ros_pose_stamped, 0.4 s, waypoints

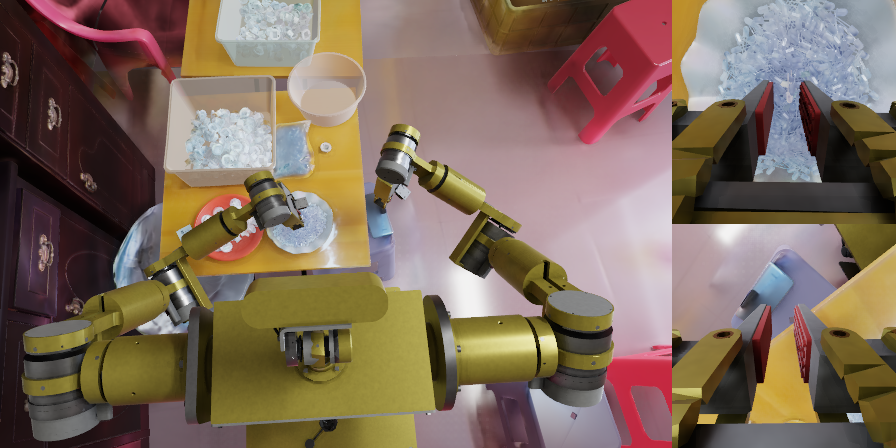R 427 -182 113, 1 0 -100, -77 63 0, 16. L 411 61 53, 12 -16 -98, -96 -29 -7, 19. Camera -41 -17 1286, 33 -2 -94, -6 -100 0
right_pose: {position: {x: 0.4269, y: -0.1818, z: 0.1129}, orientation: {x: -0.428, y: 0.904, z: 0.000, w: 0.004}}
right_gripper: {position: 0.0162}
left_pose: {position: {x: 0.4108, y: 0.0614, z: 0.0526}, orientation: {x: 0.796, y: -0.597, z: 0.097, w: 0.031}}
left_gripper: {position: 0.0190}

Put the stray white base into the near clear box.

right_pose: {position: {x: 0.4268, y: -0.1819, z: 0.1127}, orientation: {x: -0.428, y: 0.904, z: 0.000, w: 0.004}}
right_gripper: {position: 0.0179}
left_pose: {position: {x: 0.4248, y: 0.0555, z: 0.0890}, orientation: {x: 0.797, y: -0.596, z: 0.097, w: 0.030}}
left_gripper: {position: 0.0465}
